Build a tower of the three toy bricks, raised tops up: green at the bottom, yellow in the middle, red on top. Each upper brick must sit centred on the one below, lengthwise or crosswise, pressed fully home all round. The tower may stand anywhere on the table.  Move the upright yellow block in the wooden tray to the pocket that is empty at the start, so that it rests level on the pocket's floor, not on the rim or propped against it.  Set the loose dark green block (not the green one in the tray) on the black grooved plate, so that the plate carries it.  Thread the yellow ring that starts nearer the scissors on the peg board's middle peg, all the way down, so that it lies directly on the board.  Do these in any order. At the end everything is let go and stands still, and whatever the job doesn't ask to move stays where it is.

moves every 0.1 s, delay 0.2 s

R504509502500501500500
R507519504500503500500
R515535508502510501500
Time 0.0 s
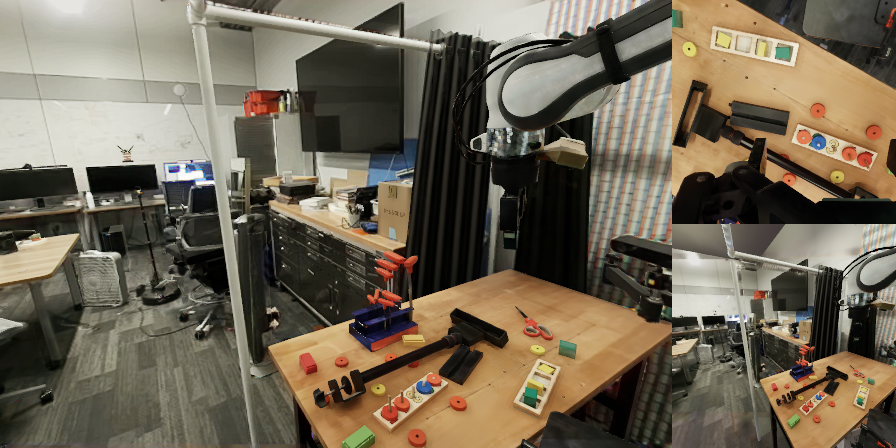C514 R585550405515599508446515417083e628469292

R521548512504518502500
R526556514505527502490
R527558514506532502490
R527556514506536502484
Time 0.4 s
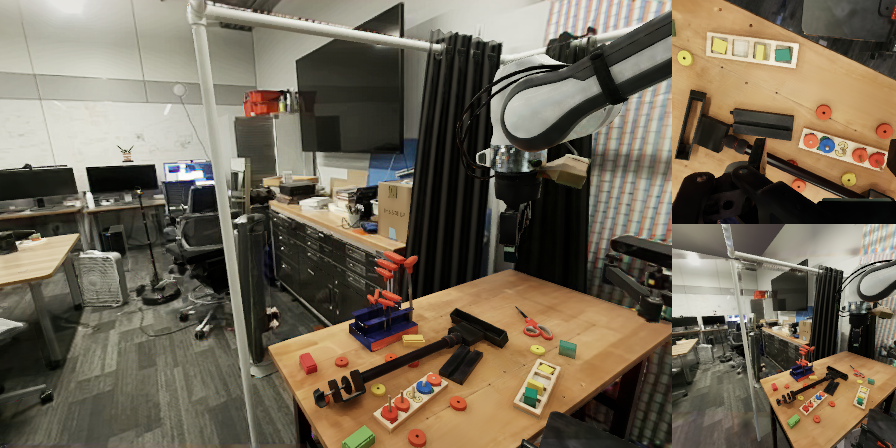C514 R590563408513599508431515429078e625467295

R525553514506538503493
R525550514506539503488
R525549514506540503494
R525548514506541503489
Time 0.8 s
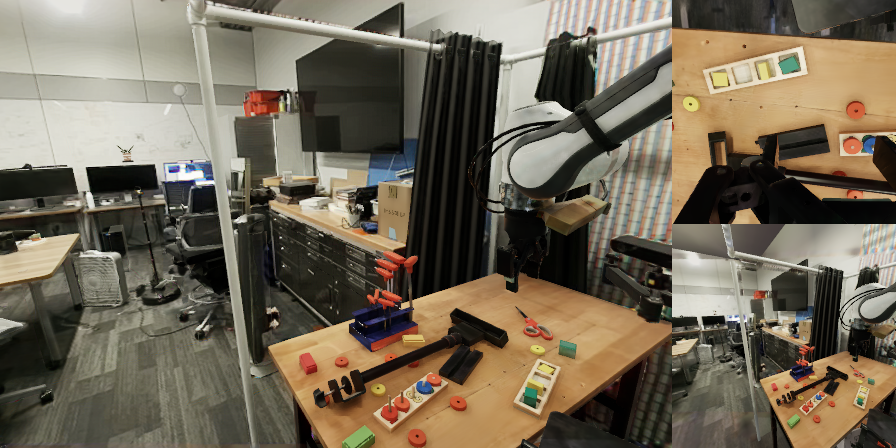C514 R596577411512599508411515457066e619465300

R524549514506541503494
R524549514506541503491
R524550514506541503495
R523551514505540503500
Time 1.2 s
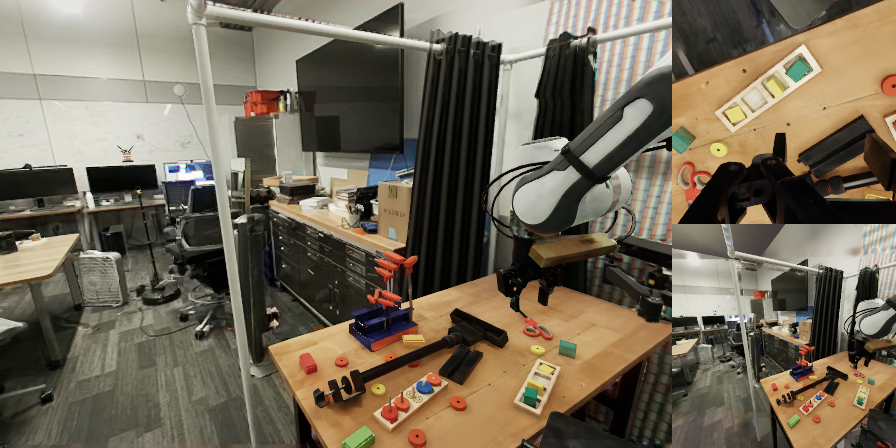C514 R603593415511599509401511504054e612463313

R523553514505540504500
R522555514505539504500
R522557515504539504500
R521558515503535504500
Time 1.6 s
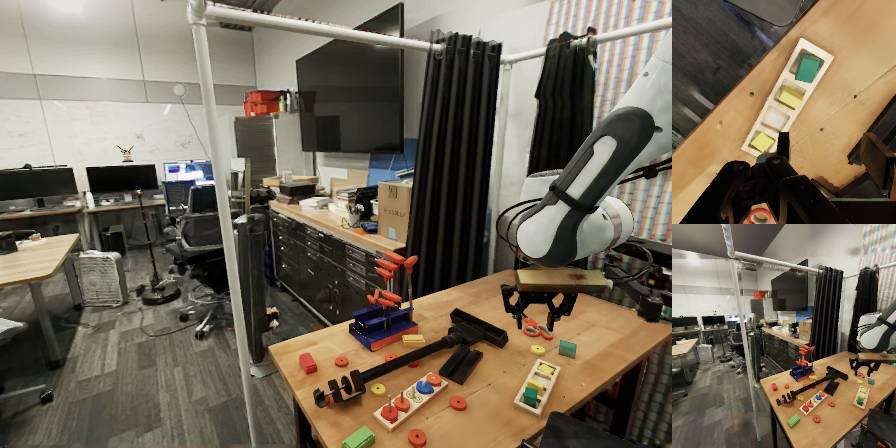C514 R609606418511599510408506539051e608463327

R519558517503531503500
R516554518502523502500
R513552516502517501500
R509541514501510501500
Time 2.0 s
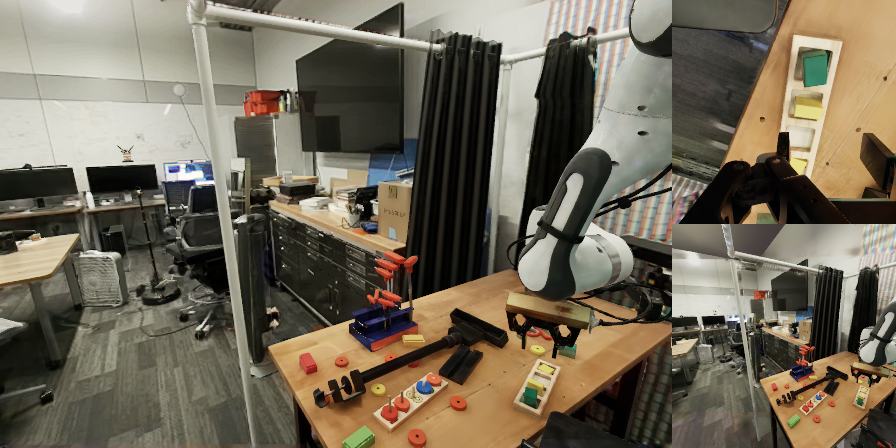C514 R614623420510599509424501566051e604468346

R504532511501506501500
R501518509501504501500
R499508508501503501500
R498500506501503501500
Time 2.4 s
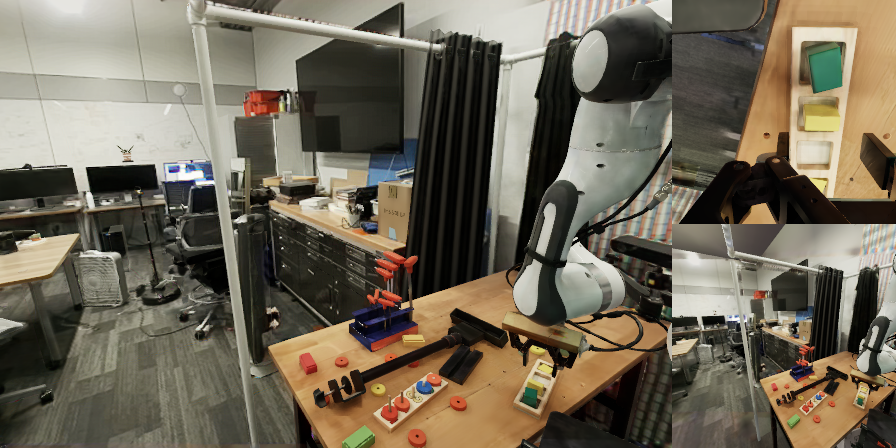C514 R617635422511599508429502570051e602475359

R497497505502503501500
R497497504501503501500
R498497503
R497498503
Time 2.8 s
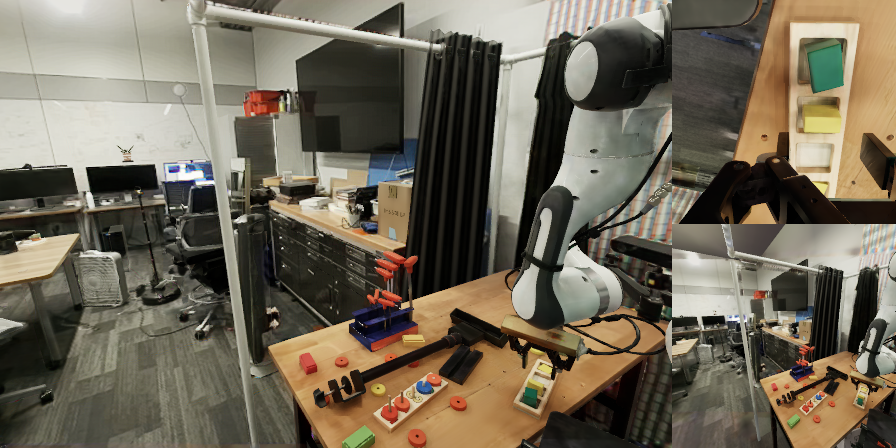C514 R617635423511599509430501571051e601476361

R498498502
R499498501
hold
hold
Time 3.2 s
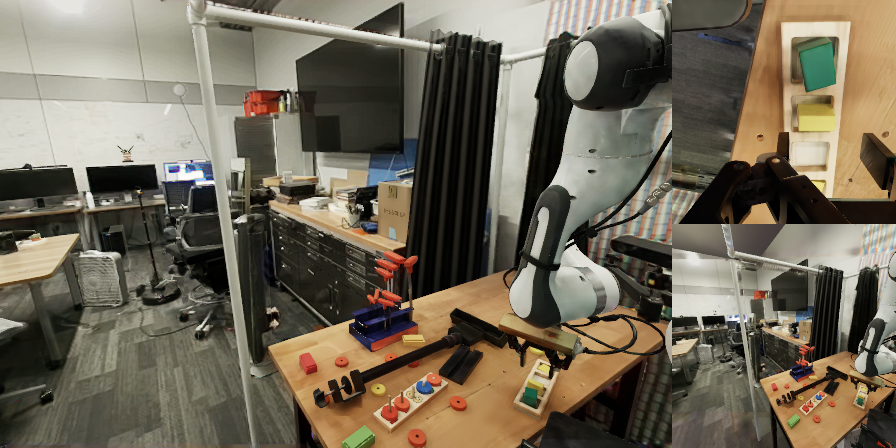C514 R617635424510599509431500572051e601476361

hold
hold
hold
hold
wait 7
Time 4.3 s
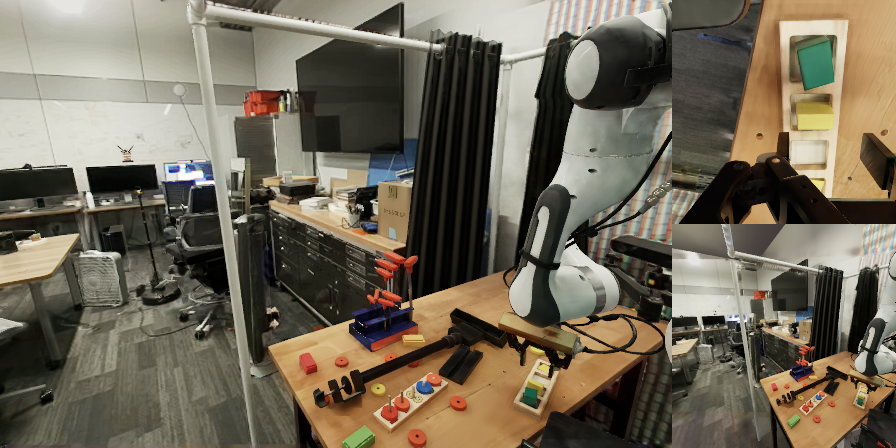C514 R617635424510599509431500572051e602476361

hold
R501507500500497500500
R501514501500495500500
R502522503500495500500
R504529504501495500500
R505532506501496499500
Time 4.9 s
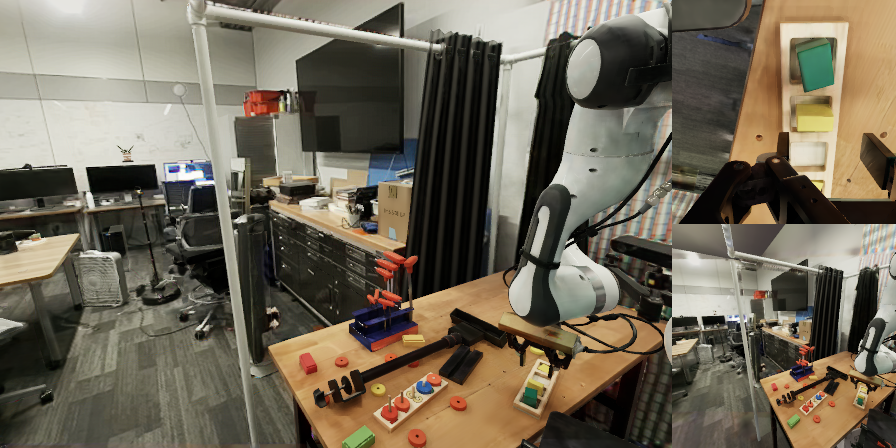C514 R616636423509599508430500571051e602477363

R505534508501497499500
R504530508501497499500
R503525509502497499500
R503518508
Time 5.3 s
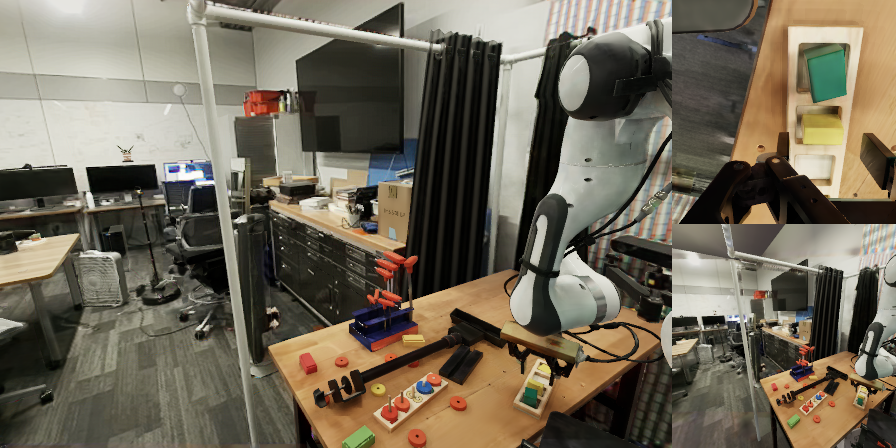C514 R617642423509599508429501570051e602480367

R503514507
R502511506
R502509505
R502509505
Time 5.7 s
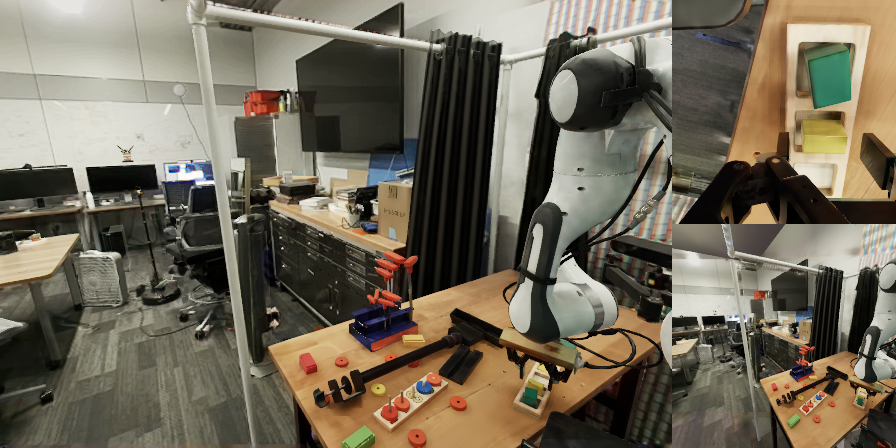C514 R617644424510599509428501570051e602483369

R502509504
R502509503
R502508502
R502505502
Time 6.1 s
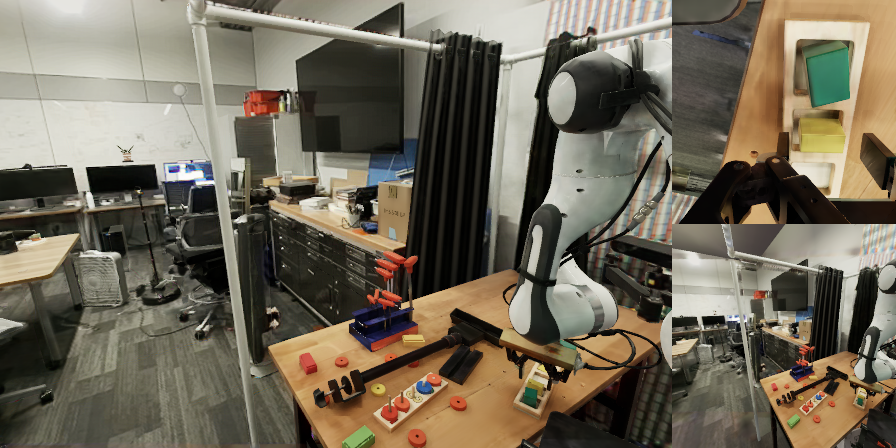C514 R617645425509599510427500569051e602484371

R502501502
R501498501500500500460
R501497500500500500460
R501497499500501500460
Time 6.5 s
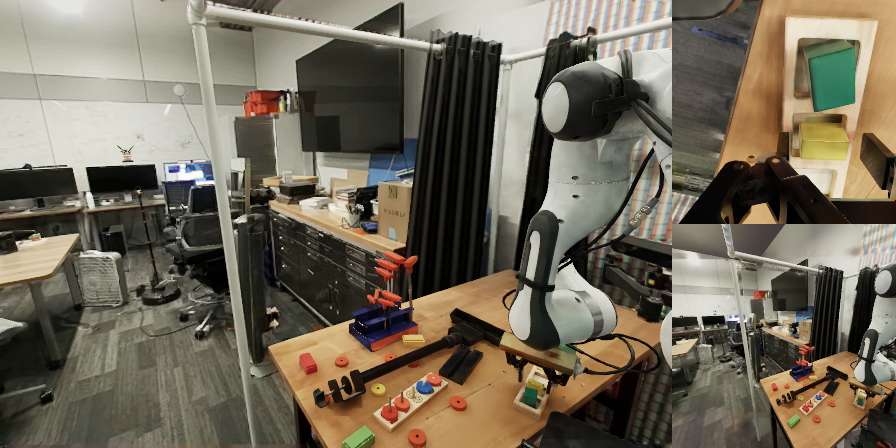C514 R618647425510599510427500568044e602485373

R500497498499501500463
R500497498499500500468
R500497498499500500468
R500497498499500500468
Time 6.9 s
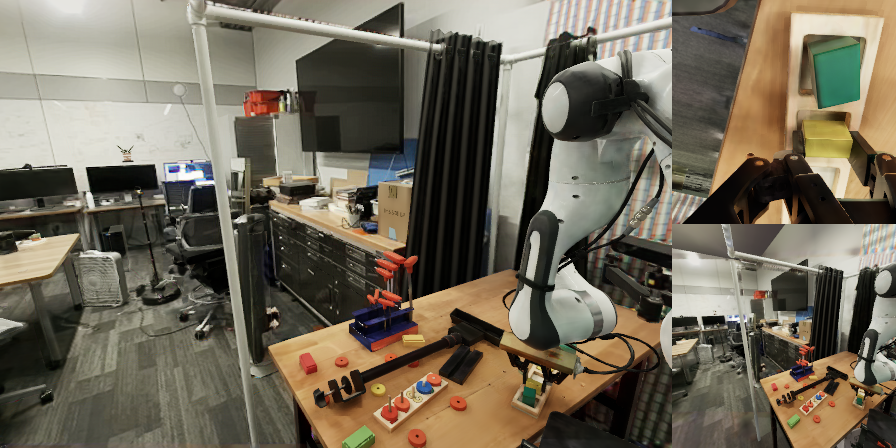C514 R618647426510599510427500568032e602485372

R500497498
R500497498
R500497498
R500497499
R499491497
R499485495
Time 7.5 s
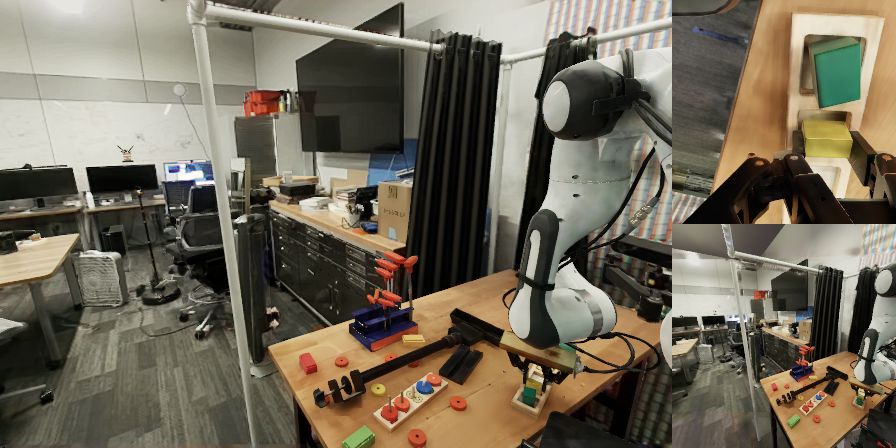C514 R618646425510599510427501568032e602484371

R499478494
R499472492
R508470504500501499490
R517470516499501497490
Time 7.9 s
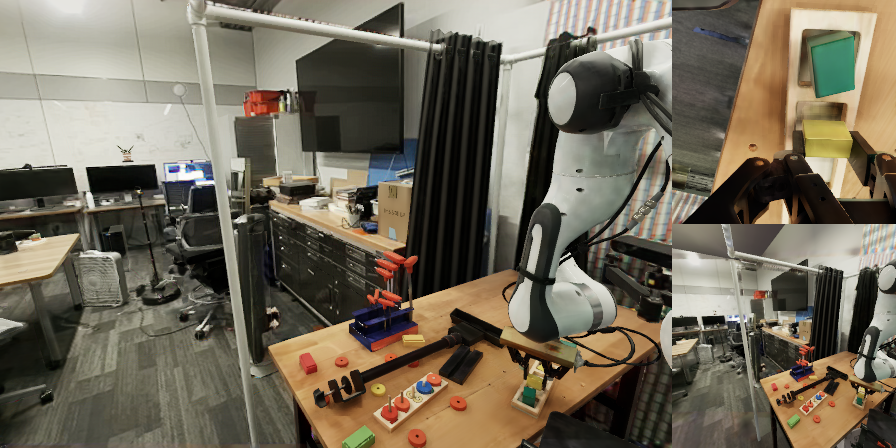C514 R619641426510599509427501569032e603481367

R522479522500501499490
R524489525501500501490
R517504519
R510516512
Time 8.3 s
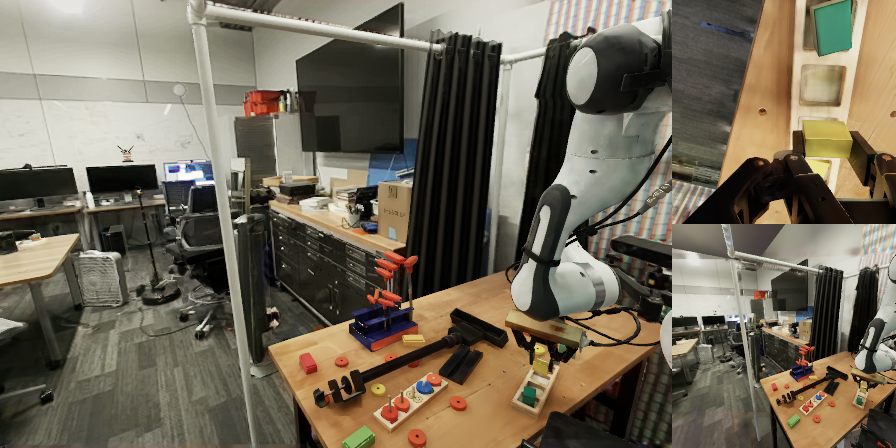C514 R624633430511599509428502569032e605477363

R502518507
R496518506
R494516507
R495513508
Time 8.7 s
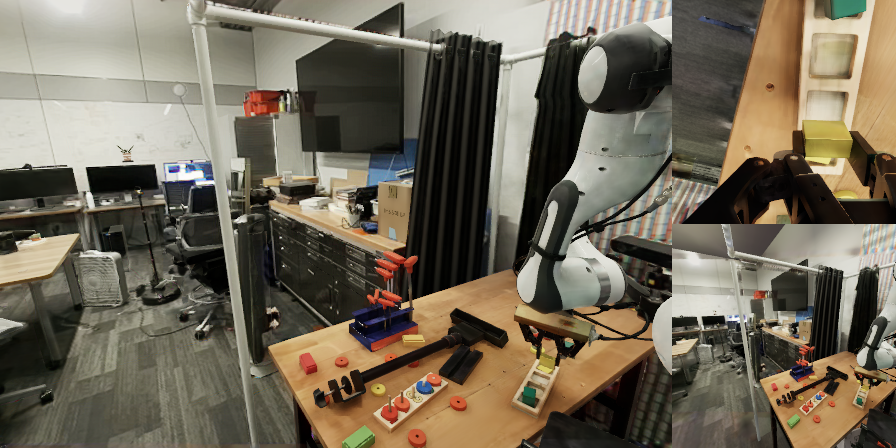C514 R628634431510599509428501569032e608478364

R497511508
R500508506
R501504503
hold
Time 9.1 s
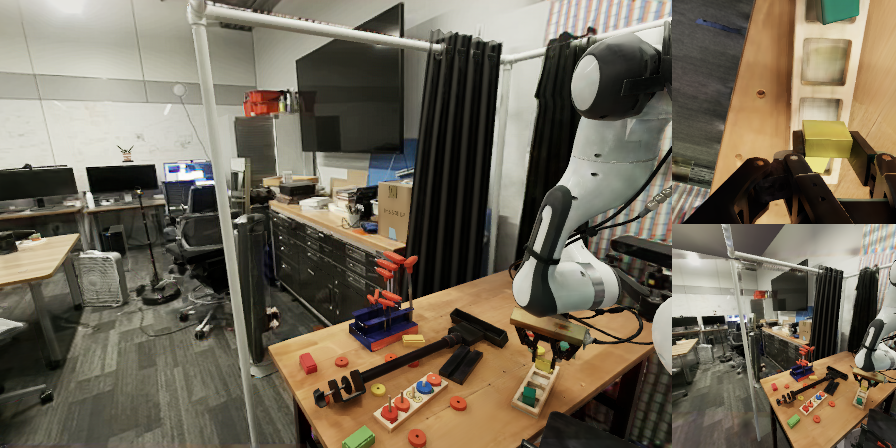C514 R626637433510599509428501569032e607480366

R500498499
R500496499
R500496498
R500497498
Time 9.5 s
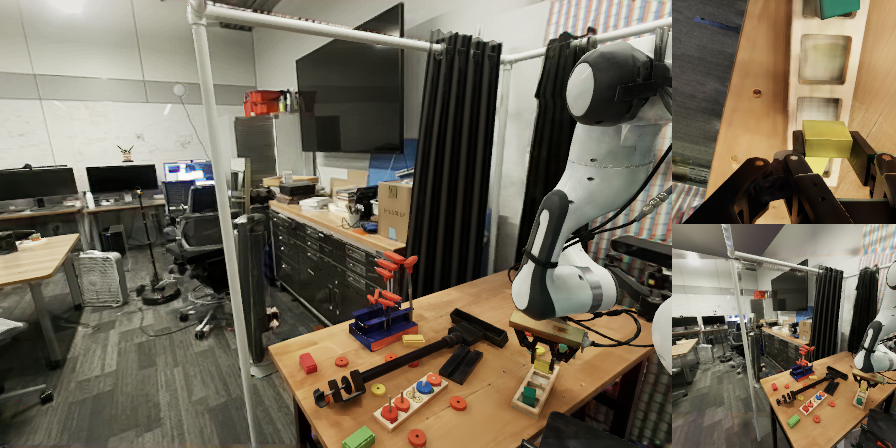C514 R626638434510599510428500569032e607481368

R500497498
R500497498
R500497498
R500497498
R500497498
R500497498
R500498497
R500499496
R500500496
R500500497
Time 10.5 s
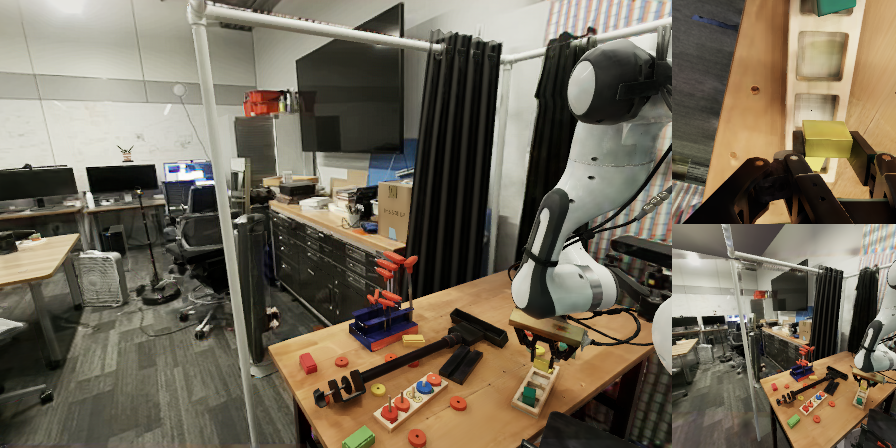C514 R626637433510599510428500569032e607480367

hold
hold
hold
hold
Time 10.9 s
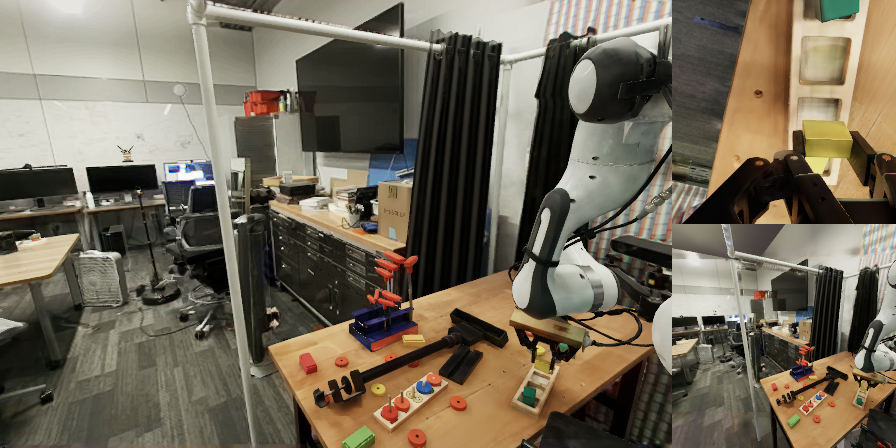C514 R626637433510599510428500569032e607480367

R501503501
R501505502500499500490
R501508503
R501510504500498500490
R501513505
R501516505
R501518505
R501518506
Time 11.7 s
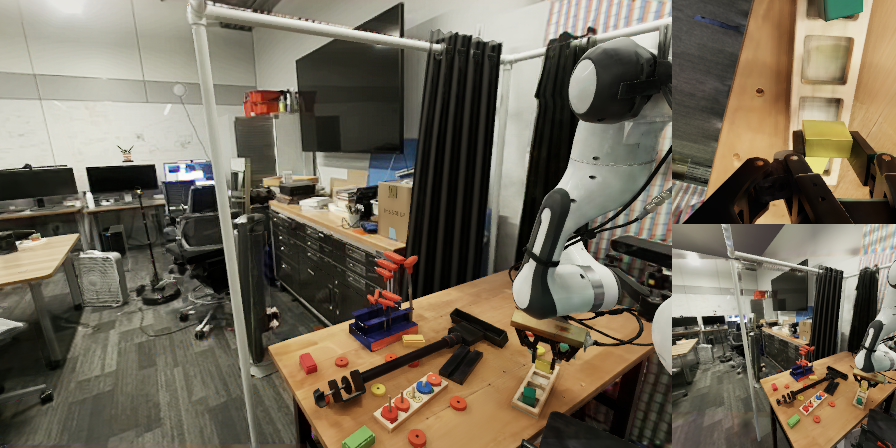C514 R626638432510599509427501568032e608481367

R500517508
R500517509
R500516510
R500516510
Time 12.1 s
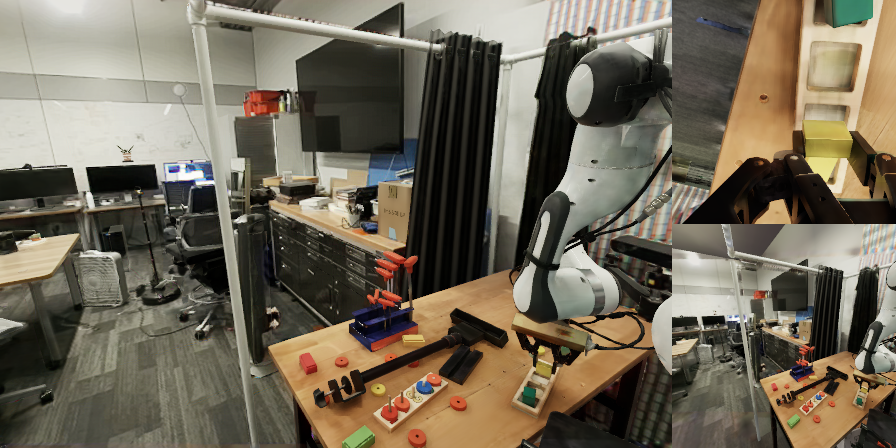C514 R627640431510599509427501568032e608482368

R500515511
R500515511
R500515511
R500515510
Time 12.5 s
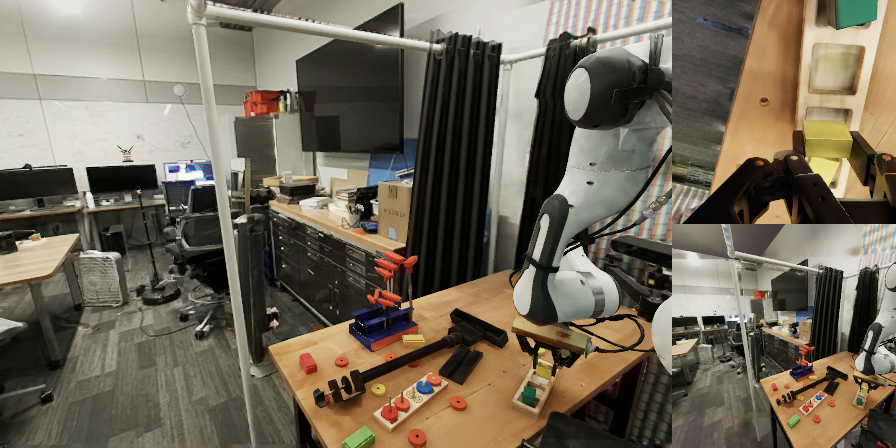C514 R627641431510599509427501568032e608482369

R500516510
R499517510
R499517510
R499517510
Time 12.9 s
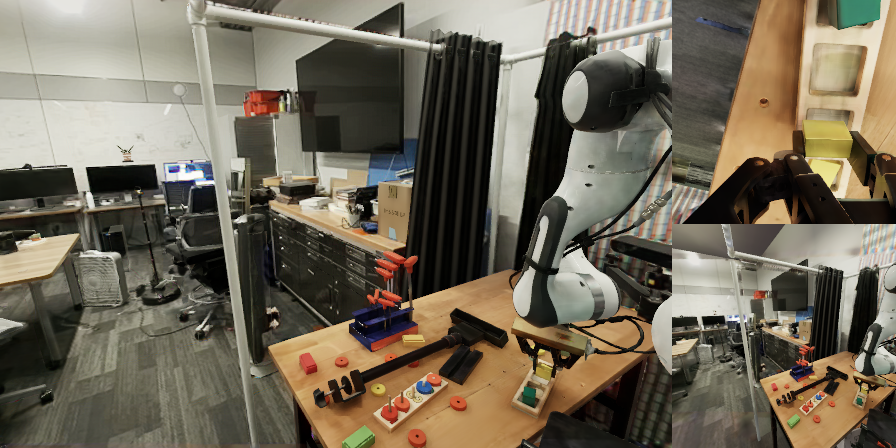C514 R627642431510599509427501568032e608483370

R499516510
R499515510
R499513510
R499512510
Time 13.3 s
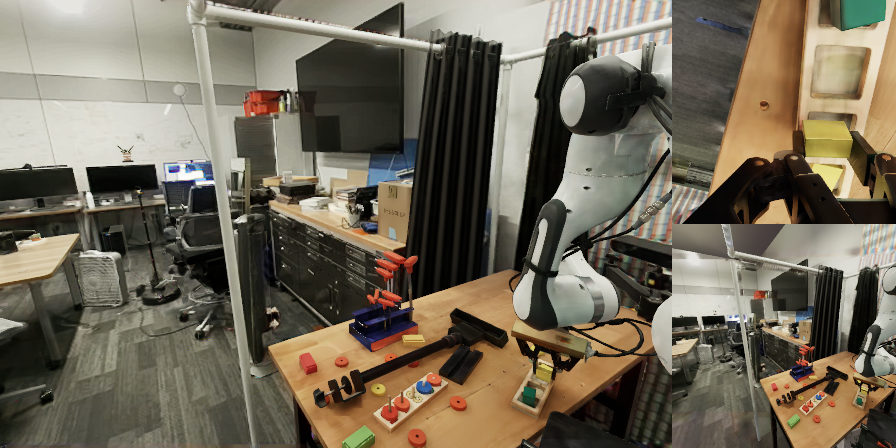C514 R627643431510599509427501568032e608484371

R499512510
R499512510
R499511509
R499509506
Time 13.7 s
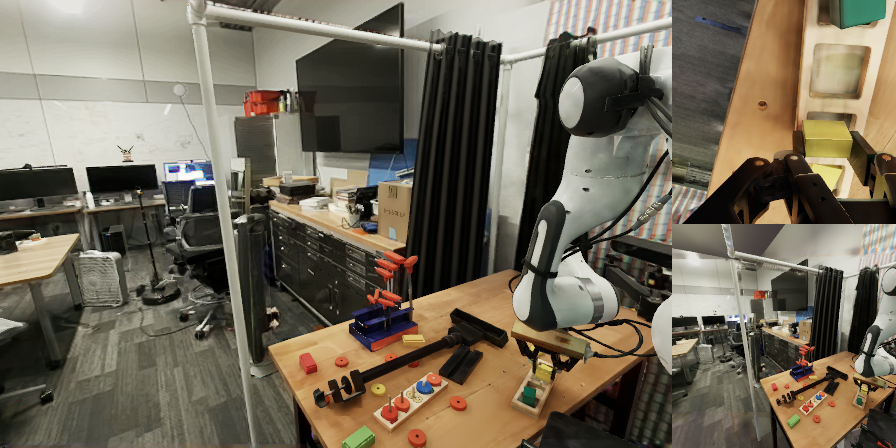C514 R627644433510599510426501568032e608485372

R499508504
R499507503
R500504502
R500501502
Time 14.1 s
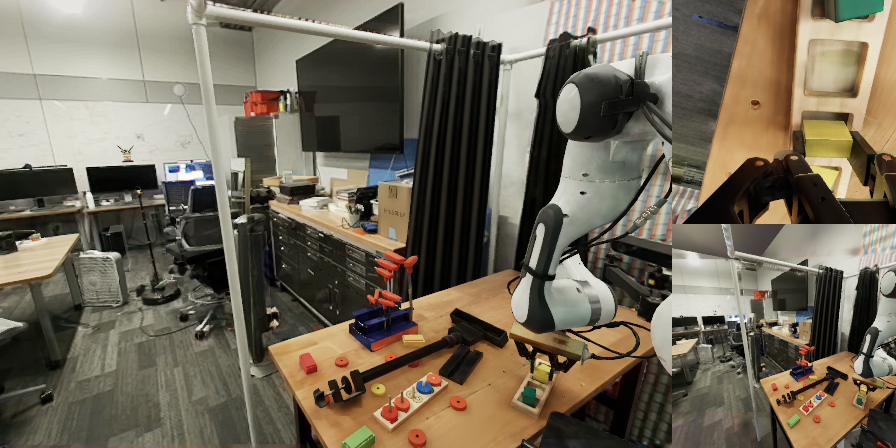C514 R627646433510599510426500568032e608486374

hold
hold
hold
hold
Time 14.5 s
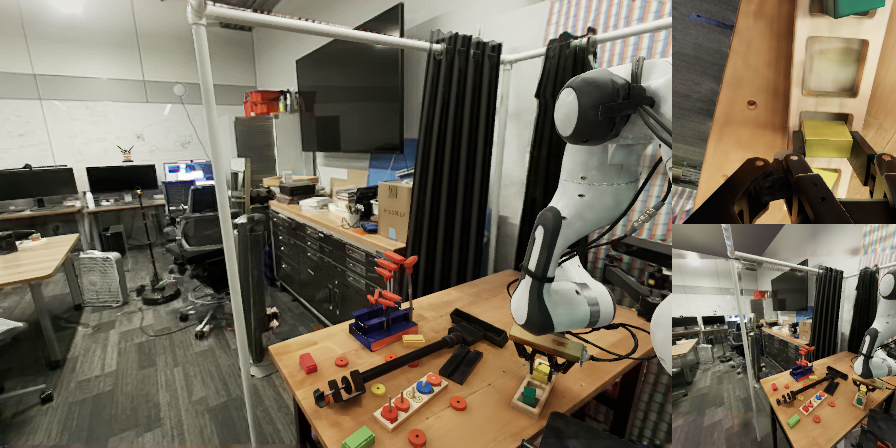C514 R627647434509599510426500568032e608487374

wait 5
R500499499500500500514
R500499499500500500514
R500499499500500500514
R500499499500500500511
hold
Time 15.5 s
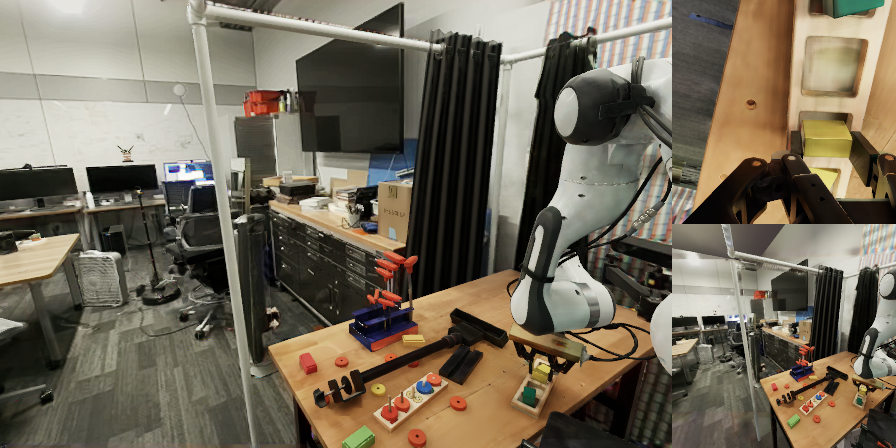C514 R627647434509599510426500568046e608487374

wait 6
R499491498
R498483497
R497475496
R497469494
R499466496498505499500
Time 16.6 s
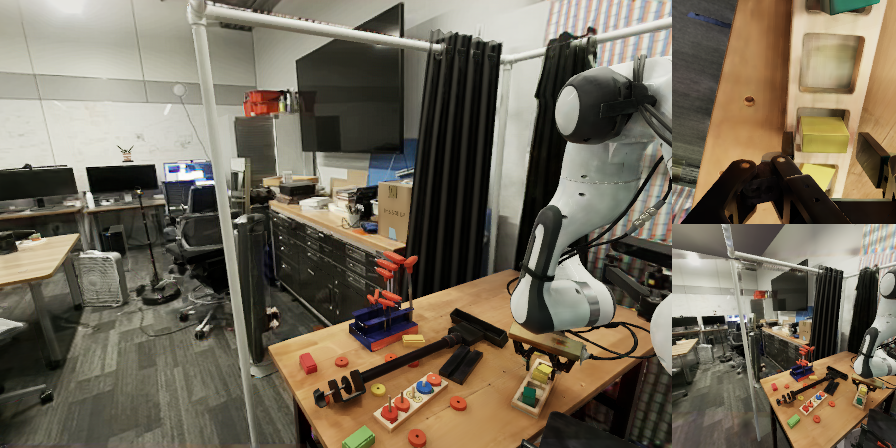C514 R627644435509599511426499568046e608486373

R501465499497510498500
R507470509495522497500
R511475519495532495500
R517482530495539494508
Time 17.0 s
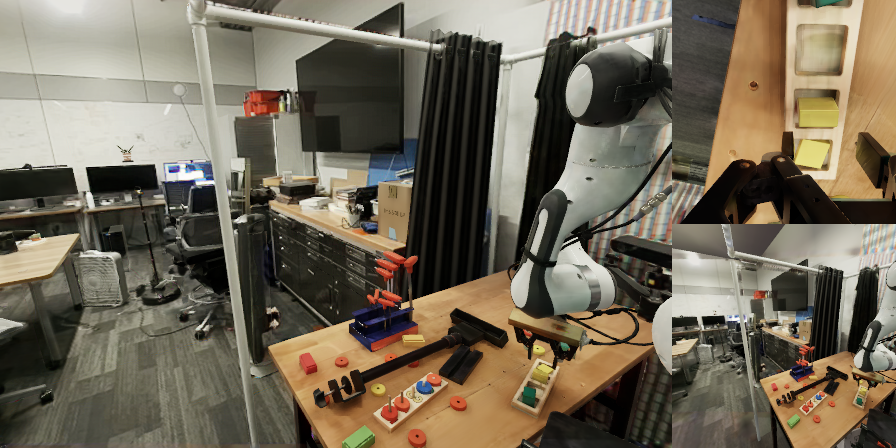C514 R628635435511599508433501574046e606481367

R523488539496542492508
R529494543497543491513
R535500545498544490506
R540505545499543490508
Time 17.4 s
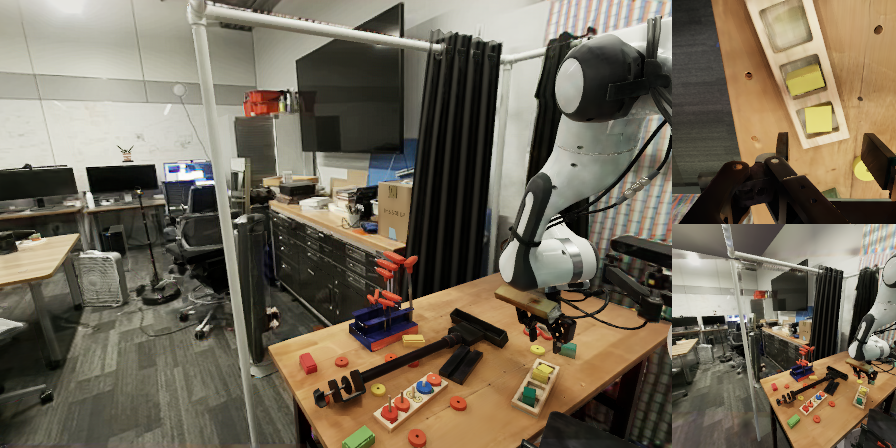C514 R633627443517599497474507596056e600481367

R542507545500543489500
R545508545501542489500
R547507545502542489500
R548509542502539490500
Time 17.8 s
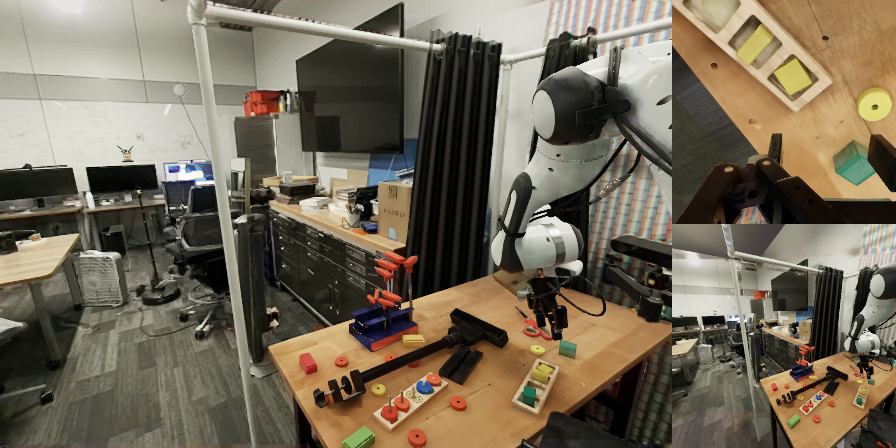C514 R642627451520597490514507599062e597487374

R548511538503536491500
R543521529502528493500
R539529521502521495500
R529532513500512496500
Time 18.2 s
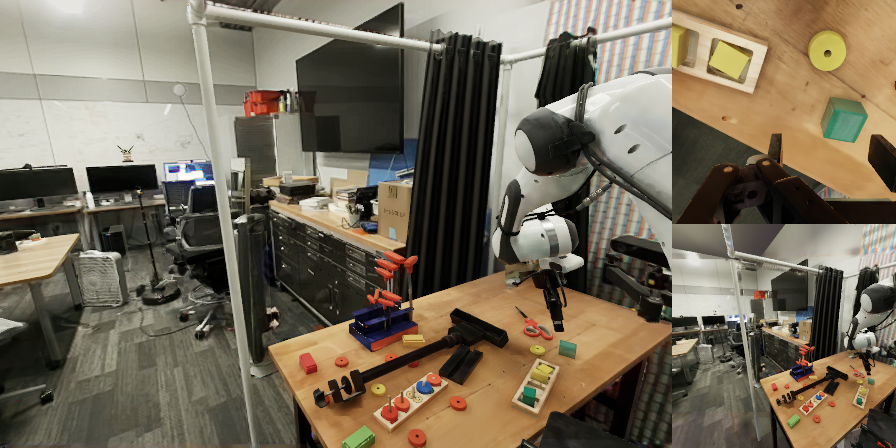C514 R655629461520597485553502585062e597498382

R520531508499506497500
R510522508499503497500
R504514509
R503507510
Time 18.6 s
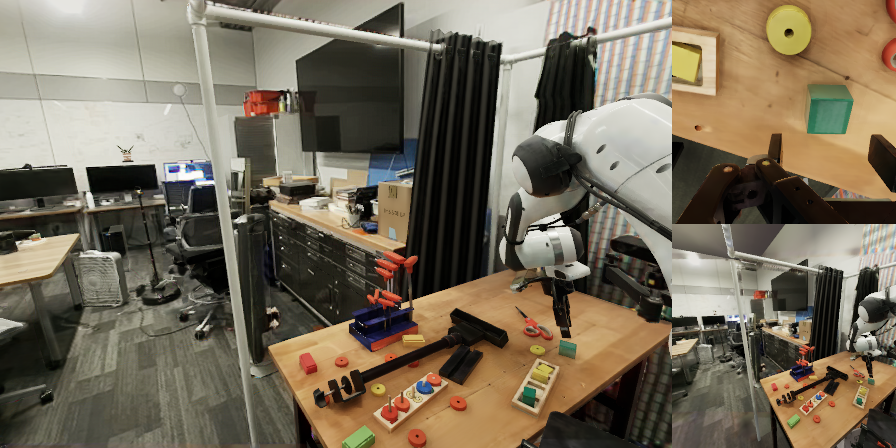C514 R660636461520596483559502581062e599503386

R503504510
R504504509
R504504508
R504505507
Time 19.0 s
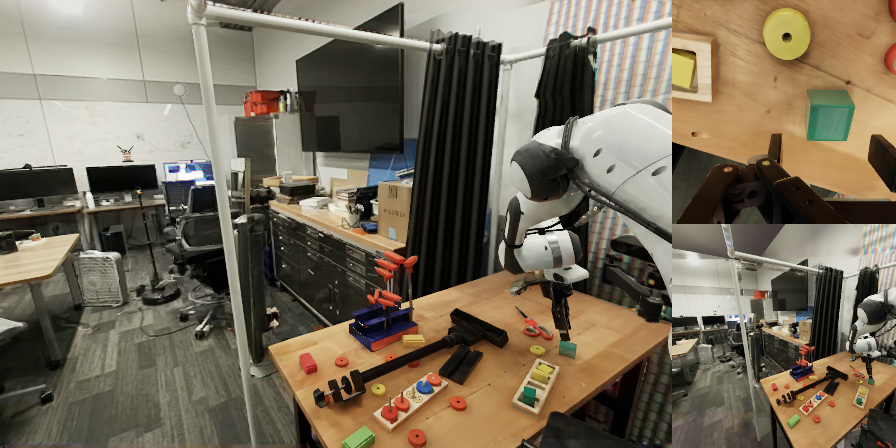C514 R660636462521596483560501580062e599505387

R504505504
R504503502
R503501500
R502498499
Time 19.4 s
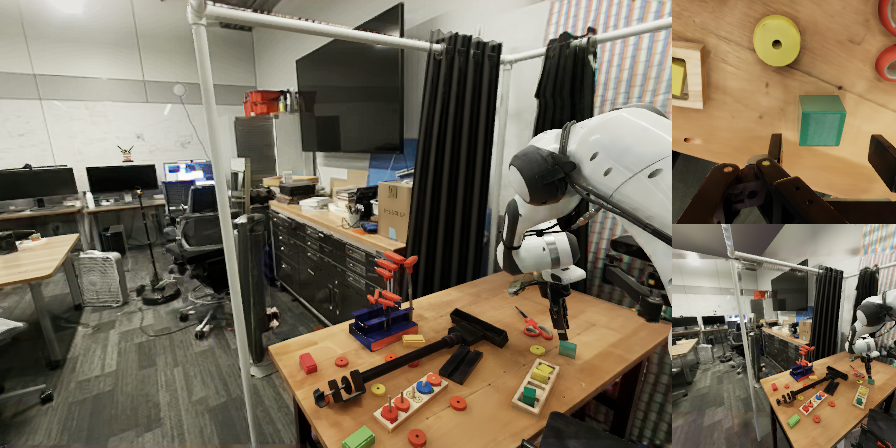C514 R660638463522596483560500580062e599507388

R500497499
R499497499
R498498498
R498498498
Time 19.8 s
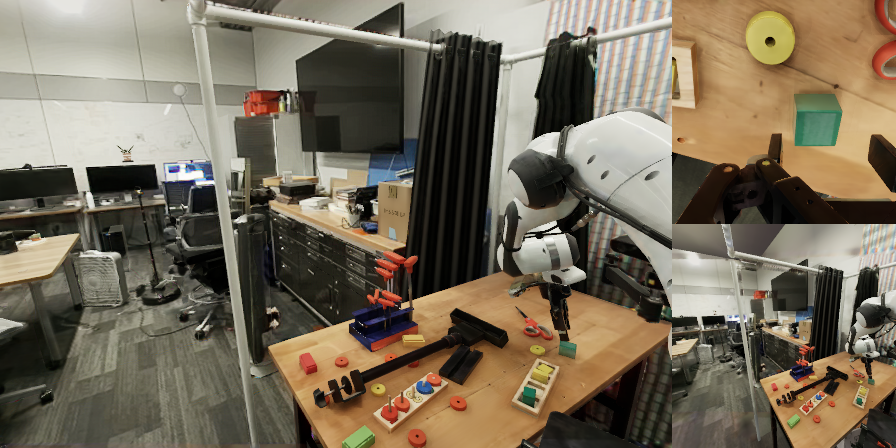C514 R661638464523596483560500580062e599508389

R498498498
R498498498
R498498498
R498498499
R499498498
R499499498
R499499498
R499499498
R501505497
R502512497
R504519496
R506526496
R507529498
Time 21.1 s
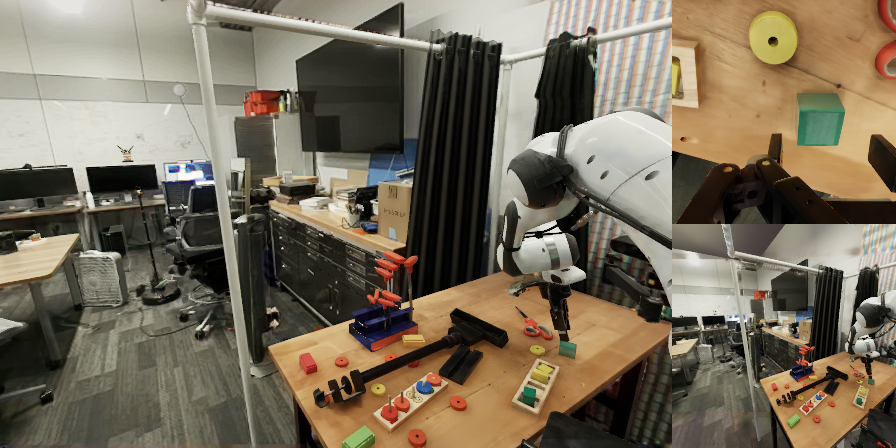C514 R661639462522596482561501579062e599509389

R508531501
R508528503
R507523505
R506517507502498500500
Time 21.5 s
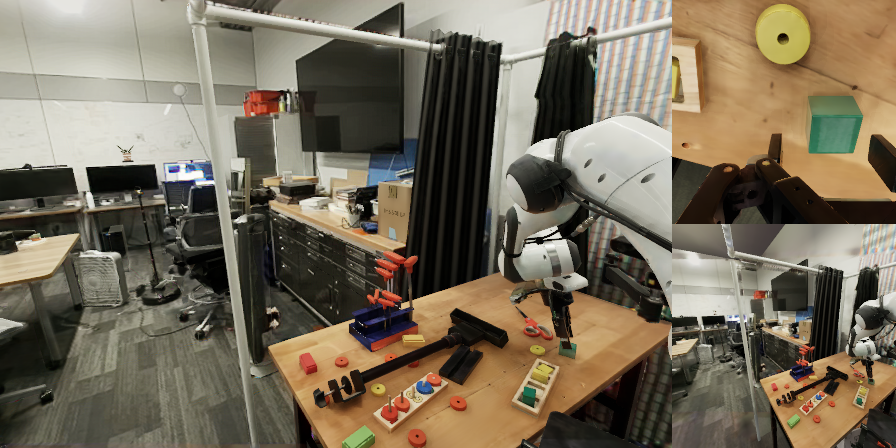C514 R662644460522596481561502579062e599510390

R505513508502498500500
R504511509503498501500
R504511509503498501500
R504511509502498501500
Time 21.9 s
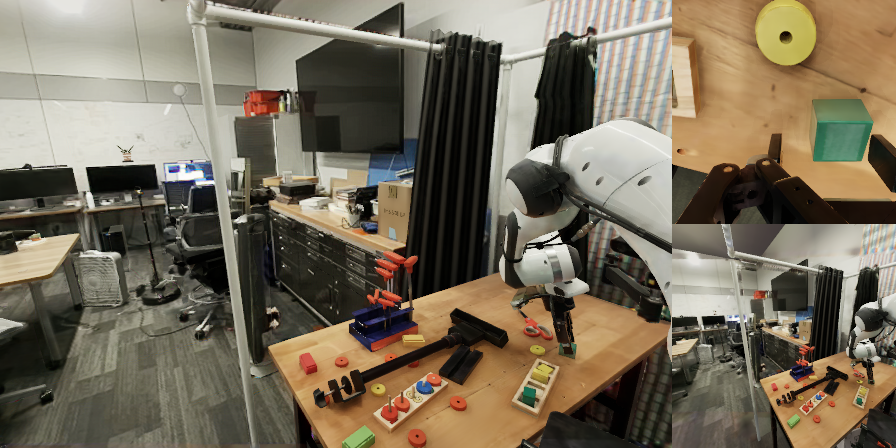C514 R662646459522596481561502579062e599512390

R504510508502498500500
R504509508
R504507507
R502505505
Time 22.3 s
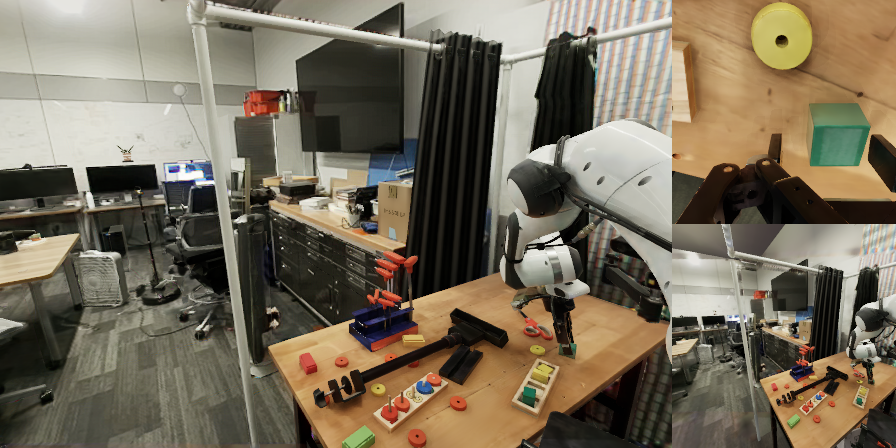C514 R663647460522596483561501579062e600512391

R501502503
R500500501500499500460
R499498500500500500460
R499498499500500500460
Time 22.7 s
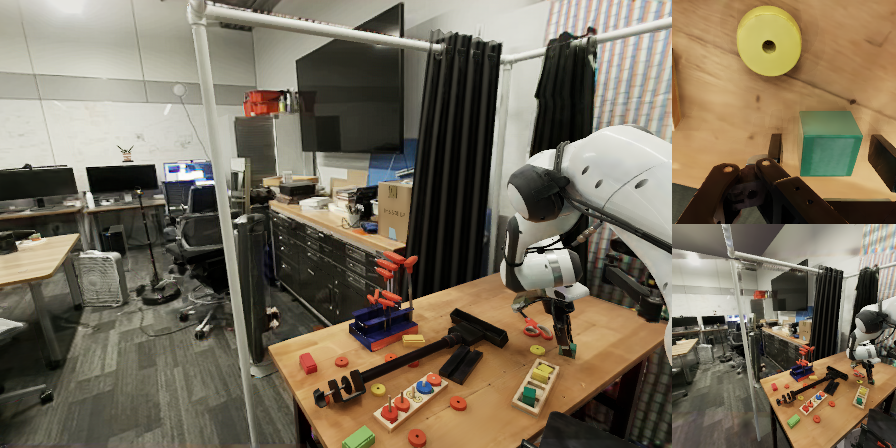C514 R664649462522596483560500580061e601514391

R499498499500500500460
R499498498500500500462
R499498498500500500462
R499498498500500500462
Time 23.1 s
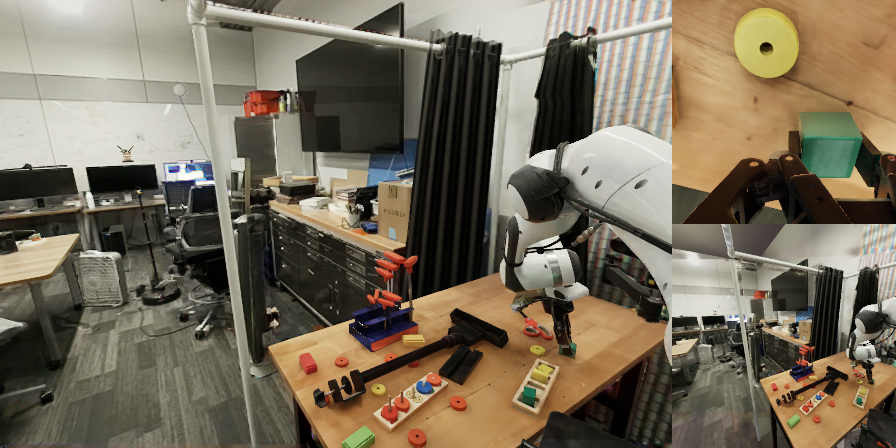C514 R663649462522596484560500580037e601514391

R499498498
R499498498
R499498498
R499498498
R499491498
R499483498
R497475497
R495469496
R477468494497501499490
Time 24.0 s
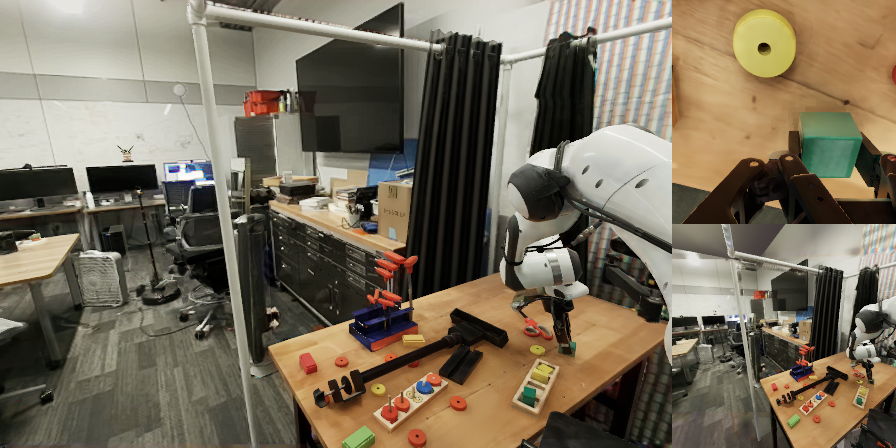C514 R663646463522596485560499580037e600512390

R459469492495502498490
R436474490494502496490
R422478489494503494490
R416482486494503493490
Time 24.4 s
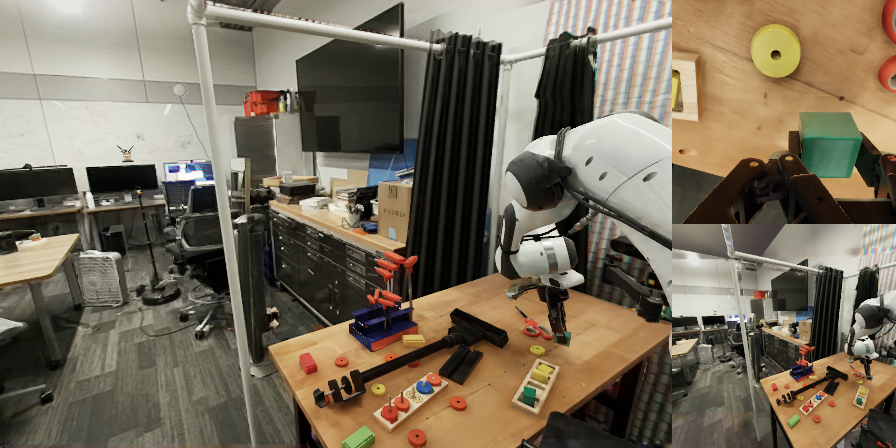C514 R654639464521596484560500580037e595508388

R417483483494504493490
R421484481495504494490
R426483480497504495490
R428484478498504496490
